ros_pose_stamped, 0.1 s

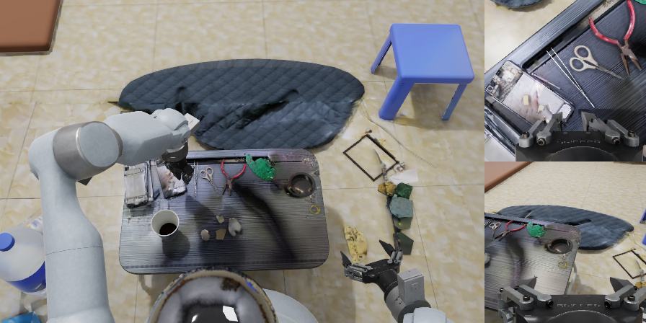R 296 -335 450, 78 20 -59, 25 -97 0, 102. L 554 126 329, 1 -1 -100, -61 -79 0, 27. Camera -40 -24 1542, 47 -2 -88, -4 -100 0
right_pose: {position: {x: 0.2965, y: -0.3353, z: 0.4502}, orientation: {x: -0.885, y: -0.112, z: -0.449, w: 0.058}}
right_gripper: {position: 0.1018}
left_pose: {position: {x: 0.5540, y: 0.1258, z: 0.3286}, orientation: {x: 0.947, y: -0.322, z: 0.006, w: 0.005}}
left_gripper: {position: 0.0275}

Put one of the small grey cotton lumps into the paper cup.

left_pose: {position: {x: 0.5256, y: 0.0999, z: 0.3292}, orientation: {x: 0.981, y: -0.195, z: 0.000, w: 0.001}}
left_gripper: {position: 0.0280}
